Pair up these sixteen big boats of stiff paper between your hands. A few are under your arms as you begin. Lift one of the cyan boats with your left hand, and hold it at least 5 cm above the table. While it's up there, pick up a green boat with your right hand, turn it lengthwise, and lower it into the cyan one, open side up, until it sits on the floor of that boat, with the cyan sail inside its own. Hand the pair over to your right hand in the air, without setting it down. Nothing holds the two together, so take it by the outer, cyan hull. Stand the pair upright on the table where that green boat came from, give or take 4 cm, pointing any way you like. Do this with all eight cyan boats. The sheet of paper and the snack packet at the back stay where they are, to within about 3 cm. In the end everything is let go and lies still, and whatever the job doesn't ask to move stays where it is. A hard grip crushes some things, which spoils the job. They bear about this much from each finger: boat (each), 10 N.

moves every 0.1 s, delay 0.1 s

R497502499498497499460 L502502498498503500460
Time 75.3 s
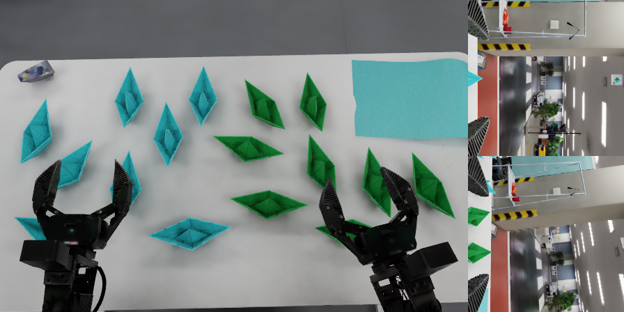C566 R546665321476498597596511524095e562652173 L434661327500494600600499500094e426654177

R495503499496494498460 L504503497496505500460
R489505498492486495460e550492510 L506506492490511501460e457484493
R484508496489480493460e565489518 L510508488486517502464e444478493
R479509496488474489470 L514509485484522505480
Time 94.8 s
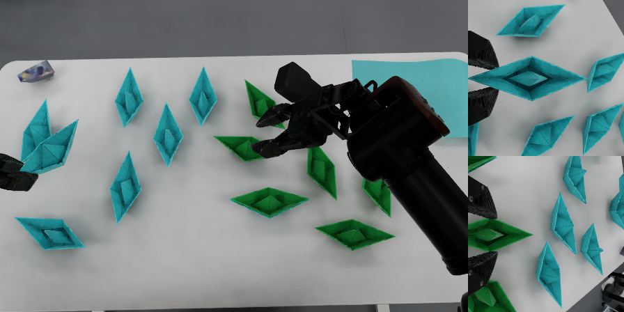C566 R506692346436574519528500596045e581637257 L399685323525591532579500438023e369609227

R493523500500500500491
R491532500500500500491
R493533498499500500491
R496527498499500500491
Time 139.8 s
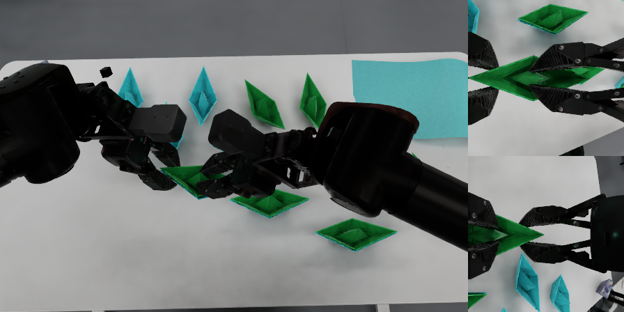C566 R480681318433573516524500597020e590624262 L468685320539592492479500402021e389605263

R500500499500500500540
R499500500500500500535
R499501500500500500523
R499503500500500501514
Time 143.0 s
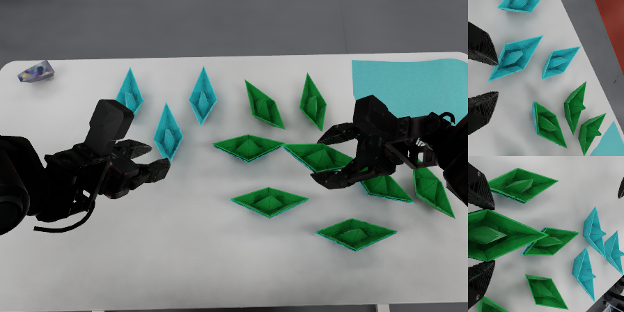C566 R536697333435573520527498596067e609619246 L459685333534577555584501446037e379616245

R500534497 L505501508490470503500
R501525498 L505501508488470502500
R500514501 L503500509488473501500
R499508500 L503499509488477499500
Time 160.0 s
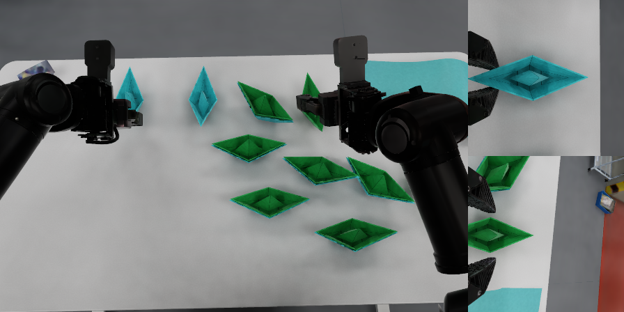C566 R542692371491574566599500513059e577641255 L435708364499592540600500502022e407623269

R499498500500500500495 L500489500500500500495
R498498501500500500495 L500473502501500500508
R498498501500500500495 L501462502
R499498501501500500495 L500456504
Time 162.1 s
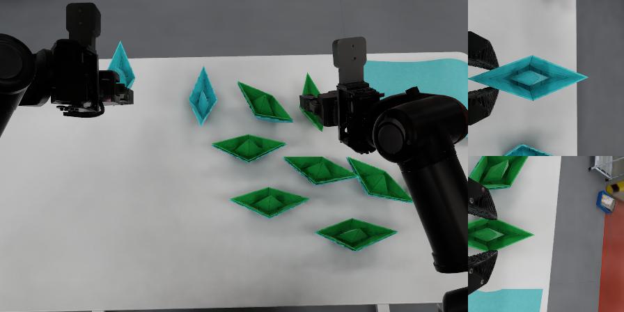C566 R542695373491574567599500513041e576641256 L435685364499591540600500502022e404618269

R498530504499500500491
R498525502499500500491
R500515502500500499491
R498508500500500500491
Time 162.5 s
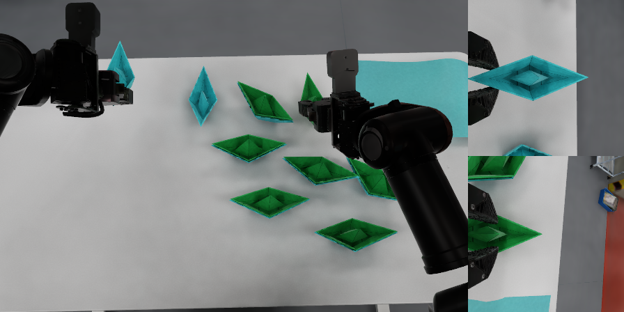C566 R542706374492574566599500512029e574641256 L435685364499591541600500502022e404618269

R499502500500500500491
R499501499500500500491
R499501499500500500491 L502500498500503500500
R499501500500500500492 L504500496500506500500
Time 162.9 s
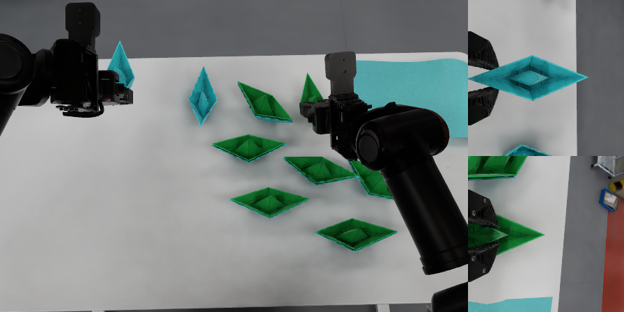C566 R542706375492574567599500512018e573641256 L436685364500591541600500500022e403618269

R499501500500500500495 L509500489500514500500
L514499484500520500500
R500493499 L516498479500525501500
R500486499e507495502 L519499476500530501500
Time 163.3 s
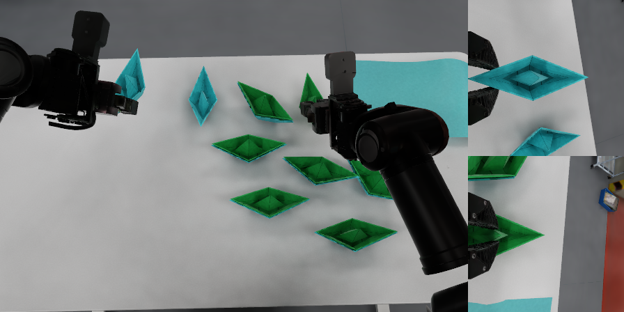C566 R541706374492575566599500512016e574641257 L441686357512591539596499473022e399616267

R501464502e510492505 L520499475500531502500
R503446503 L520499474500531502500
R495427500502496500500 L521499474501532501500
R490421493502492500500 L519499474501532501500
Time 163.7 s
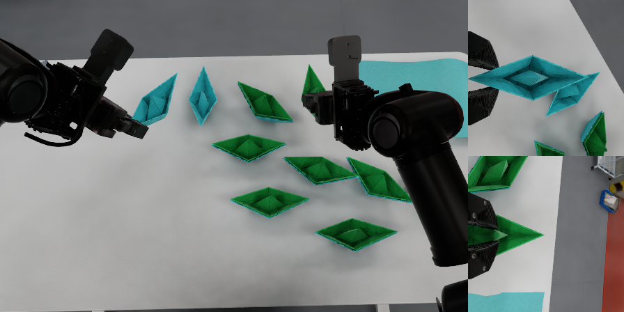C566 R540689372490576564599500515016e577638258 L450685347528591530575499433022e393610265

R477427479503484500500 L519501473500532502500
R467437467503477501500 L519501473500531502500
R459460454502471500500 L520501472500531501500
R457475450502469500500e537476498 L519501473500531501500
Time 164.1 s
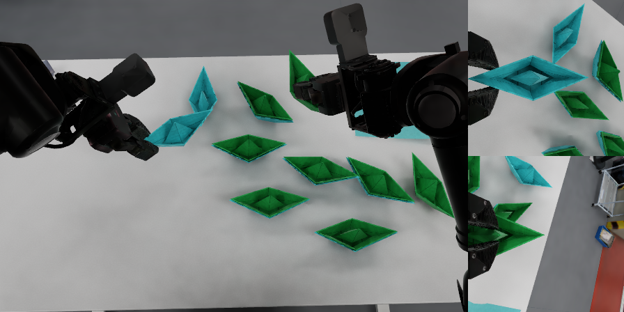C566 R526665359469574560589501545016e584631260 L458685335538591515537500407022e389603264

R454492445501468499500e538473498 L518502473501531501500
R457499446502468497500 L518501473501531501500
R454501444502467498500 L516501476500527501500
R453500443501467499500 L515501481500523501500
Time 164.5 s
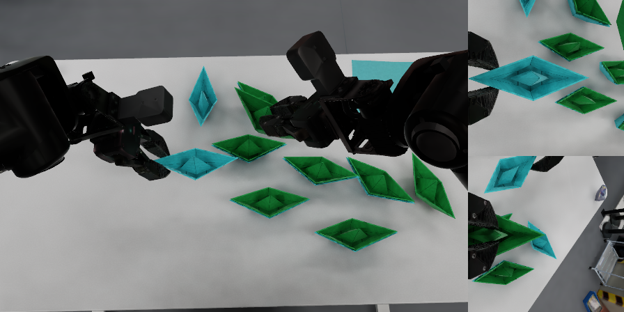C566 R508663339447574542563501577016e594624260 L465685325540591500498501400021e388601264

R458501448501470499500 L510501487500516501500
R462500454501474499500 L505501493500509501500
R474501469501482499500 L501500498500504500500
R482501482501489499500
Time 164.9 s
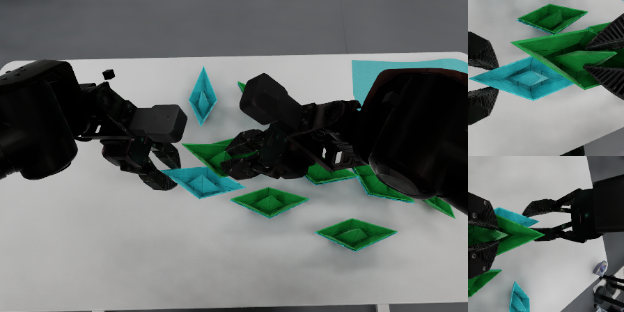C566 R489664318435574517525500597016e595618262 L469685320539592491478500403021e389600265

R486506493500495499500
R484509500
R486515502
R488519502
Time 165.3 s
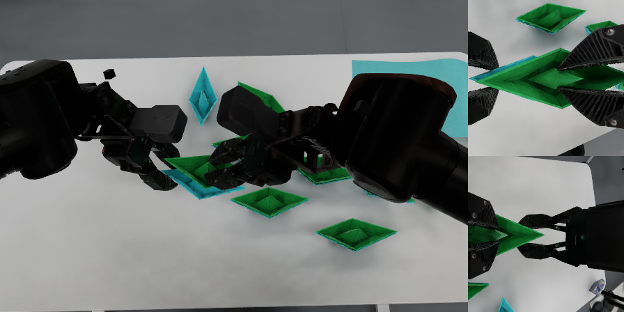C566 R484667317435574514521500598016e592618264 L469685320539592491477500403021e389600265

R493518500
R496514500
R498507501
R499503500
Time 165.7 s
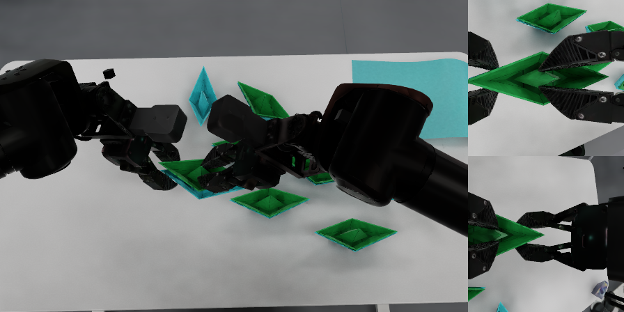C566 R481672317435574514521500598016e590621265 L469685320539592491477500403021e389600265

R500501500500500500507
R500500501
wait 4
R499503500
R499505500500500501500
R499511499500501501500
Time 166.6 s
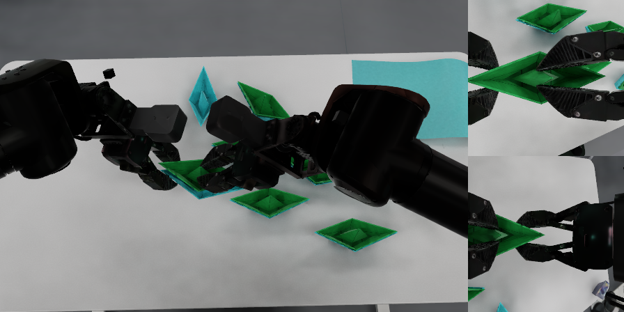C566 R481673317434574515521499598016e589622264 L469685320539592491477500403021e389600265

R500517499500502501500
R500517499
R501515499
R501509500
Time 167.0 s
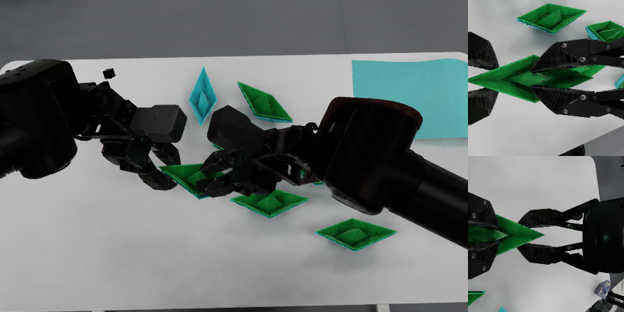C566 R480679318434573516523499597016e590624263 L469685320539592491477500403021e389600265

R501506499
R501503499
R501503499
R501502500499500500540
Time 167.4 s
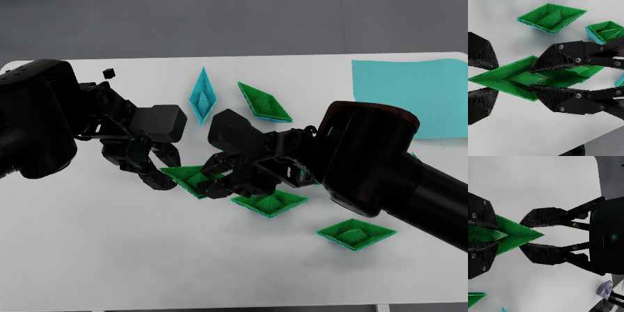C566 R480680317434573516523499597017e590624262 L469685320539592491477500403021e389600265

R501502499499500500540
R501501499500500500540
R500500499500500500535
R500502500500500501523
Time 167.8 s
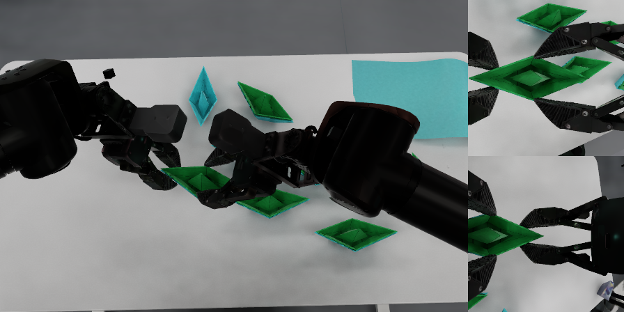C566 R481681317434573516523500597058e590625262 L469685320539592491477500403021e389600265

R499503500500500501514
R498510500500500501505
R495515501
R494519499499500501500
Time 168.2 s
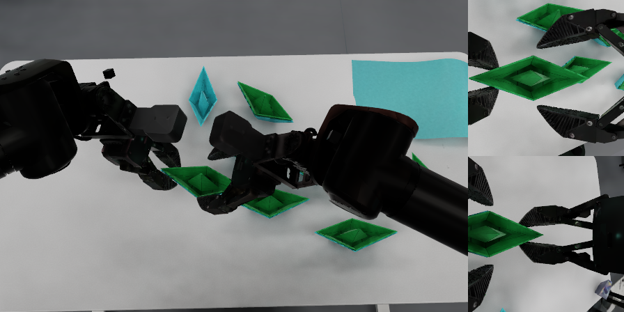C566 R480683318432572516523499597077e589626262 L469685320539592491477500403021e389600265

R494518499
R497512499499500500495
R499504499499500500495
R499500500500500501495
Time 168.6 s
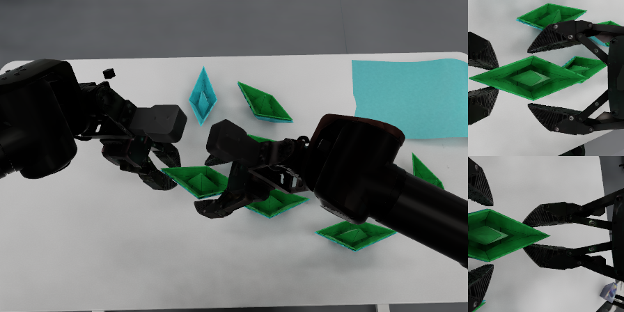C566 R478688318432572516523500597074e588628261 L469685320539592491477500403021e389600265

R500500500500500500491
R501501500500500500491
R501500501500500500493
R500499500
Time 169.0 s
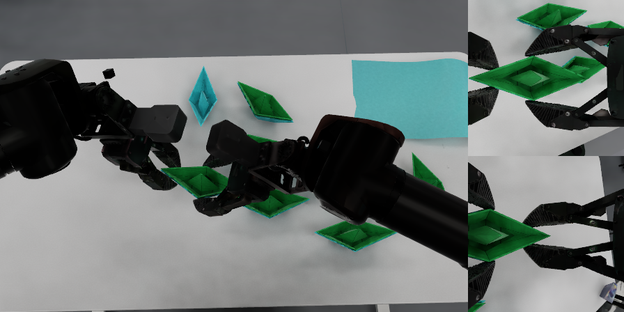C566 R478688318432571516523500597068e588628261 L468685320539592491477500403021e389600265

hold
hold
R500499500500500500507 L493500501500500500517
L486499503500500500517
R505499506500501500500 L477498508500496498513
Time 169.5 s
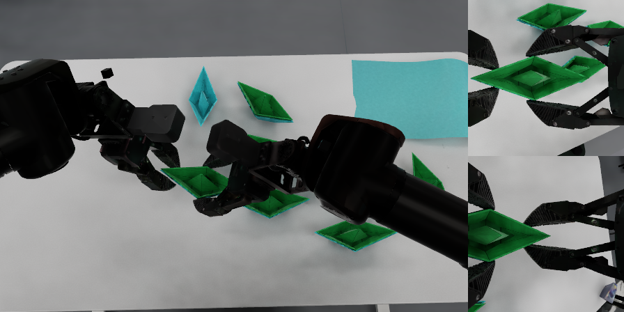C566 R478688318432571516523500597067e588628261 L467685320539592491477500403028e388600264

R510499511500502500500 L472498511499493496505
R525500527501506500500 L484499516499485492500
R536500538501508499500 L499501518499479488500
R548501548500511499500 L508502520500474487500
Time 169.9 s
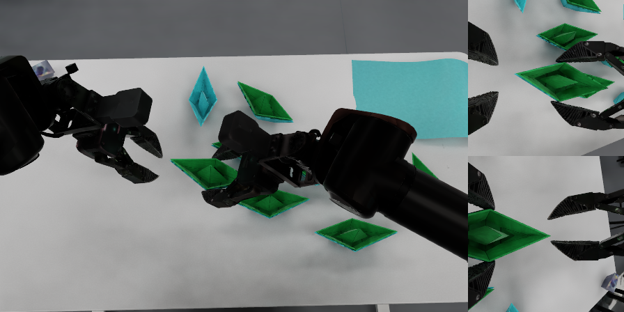C566 R484688324432571519527500596067e590627260 L461684326549587498493501400037e384600260

R552499553500512499500 L509502522501470487500
R556500556500512499500 L512501521501471489500
R554498556501512499500 L512502521502471492500
R555499555500513499500 L513502521502471495500e504521496
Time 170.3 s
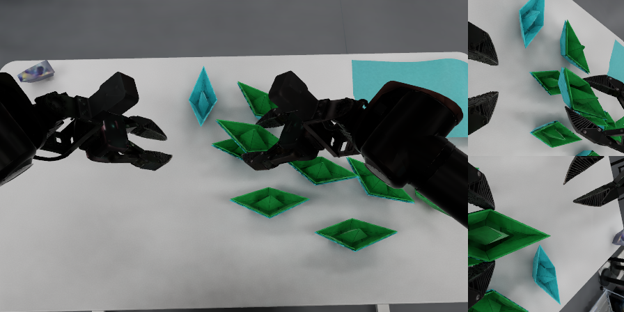C566 R508689346438572530544500590067e593623261 L465684339558577528542502409037e383606256

R554499555500512499500 L514502518500471496500e509524500
R554501555500512499500e489497509 L517501519499471498500
R551502553500512499500e484498512 L515501521498471501500
R540516541500510500500 L515501521496471502500
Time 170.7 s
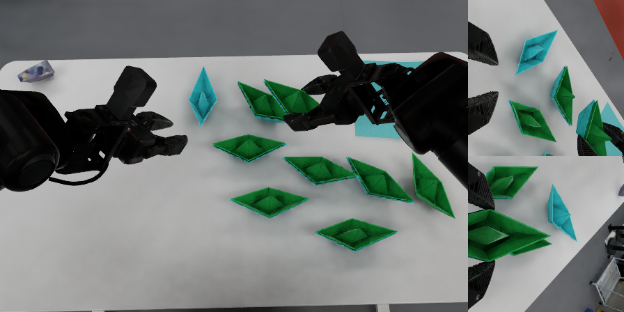C566 R530689367444573539558500582067e590621264 L470685348540576551577501436037e390614259

R531528532500507500500 L514502522493471503500
R519541517499504499500 L515502521489471503500
R510546508499503499500 L514501522487471503500
R503538501 L512500521488474502500
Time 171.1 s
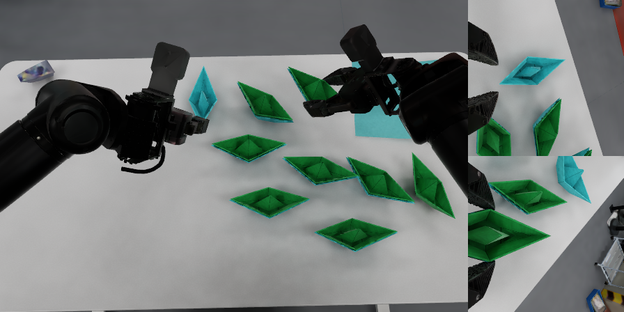C566 R539700376447573543563499578067e582622268 L474686355515584552595501470037e405620268

R502531497 L510500519488478500500e552499523
R502518498 L506509513491485500500
R501510498 L504515507494491499500
R501504499500500500514 L500520502497496500500
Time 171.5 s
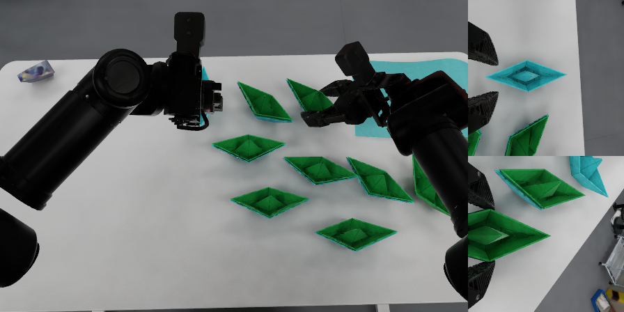C566 R539710376447573543564500577067e573624271 L478688362501591542600500497037e423621276

R500503500500500500512 L500519501
R500502500500500499509 L500512499
L500506498
L501501499
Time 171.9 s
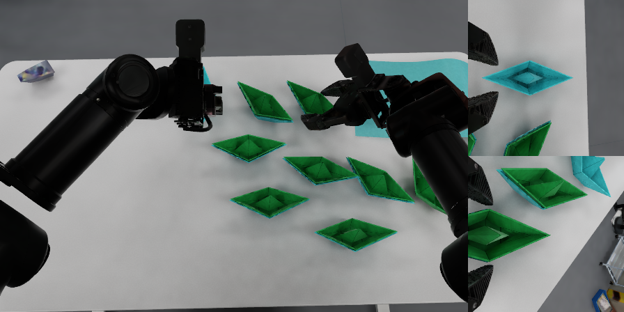C566 R539711376447574543563500577078e573625271 L478693362500591541600500499037e426622276

L501501499
L501501499
L501501499
L501501499
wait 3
R499493500 L500506501
R499486500 L500511503
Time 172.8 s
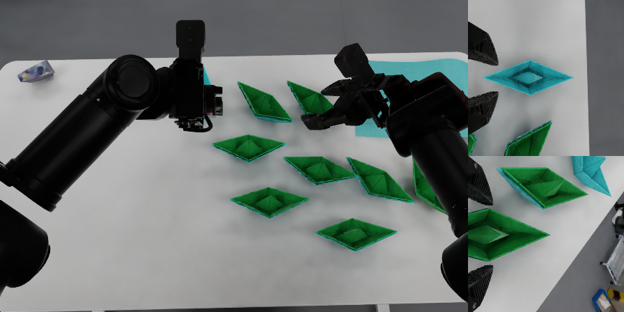C566 R540710376448574543564500577078e575624270 L478694362500591541600500499037e427622276

R500470498500500501495 L498522505
R502457496500500501495 L498530507
R512453489501502500495 L497528504500499501495
R520456482501504500495 L497523501500499501495
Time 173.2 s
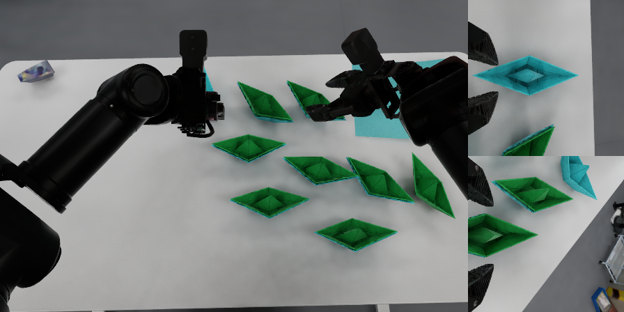C566 R542695374449574544565500576074e588622264 L478704365500591541600500499036e430623276

R535474468499507499495 L498515500499499500495
R544489459499510498495 L498508500499500500495
R550499453498511498495 L498502501500500500495
R551502451497511498495 L498499501500500500495
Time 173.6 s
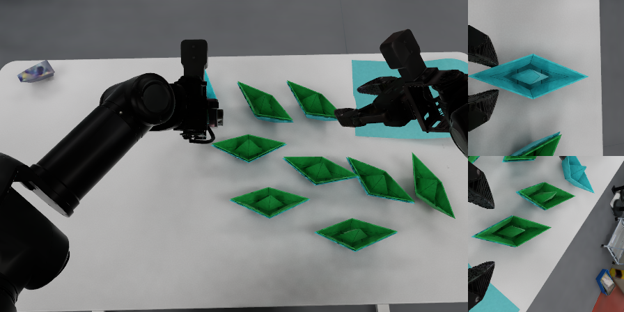C566 R556688362456575549574499567070e604619252 L478708364500592540600500499031e432624276

R553503451497511498495e536492450 L499499501500500500495
R553503451497511498495e533486449 L498499501500500500495
R553504451497512499495 L498499501500500500495
R554503451497511498495 L499499501500500500495
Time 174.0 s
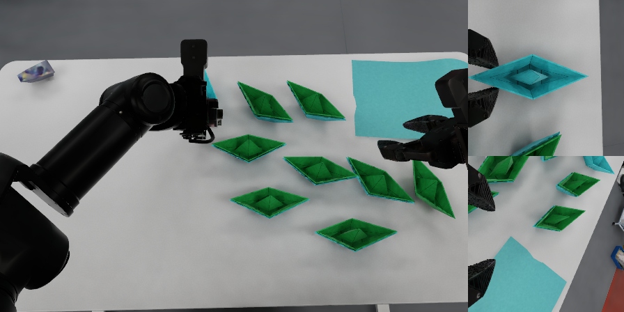C566 R577688342466578553584500554064e619613233 L478708364500592540600500499025e432623276

R551504453497510498495 L499500500500500500495
R547505457497510498495 L500500500500500500495
R535508466497507498495 L500495500500500500495
R525509474497504498495 L500489500500500500495
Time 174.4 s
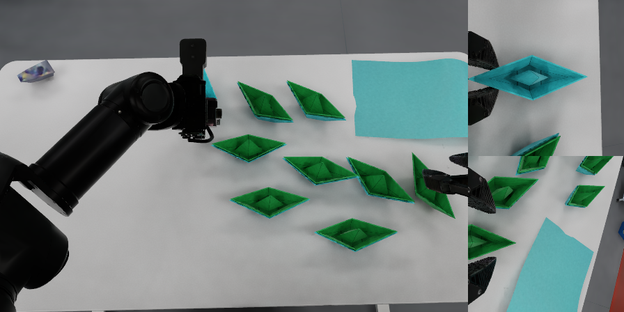C566 R595687326475579556592500540059e627594219 L478708364500592540600500499022e431623276

R511513484498502499495 L500473501501500500508e489490503
R505516493499501499495 L501462502e487487504
R499512497499500500495 L500457504
R500505499499500500495 L501457502
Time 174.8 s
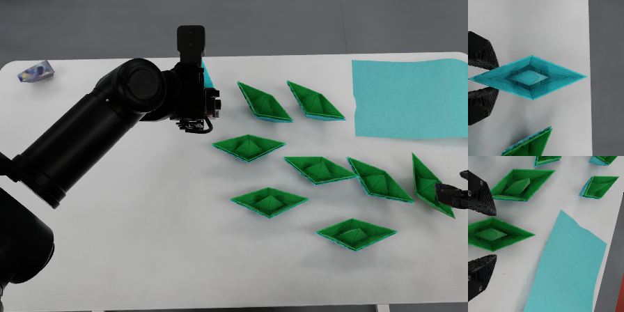C566 R599691320478581555593499538053e627588217 L478697364500592540600501499022e428620277

R500501500500500500495 L501468502
R500499501501500501495 L502479502
R500500500500500501495 L501491500
R500502498 L500496501
